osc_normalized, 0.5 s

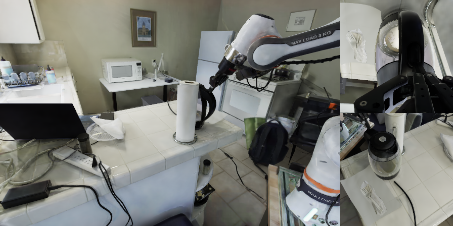R 484 -92 240, 46 -11 -88, 28 96 2, 0. Camera 275 674 468, 45 -79 -42, -86 -50 3

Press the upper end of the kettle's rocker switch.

[-0.025, 0.007, 0.059, -0.001, -0.001, -0.002, 1.00]
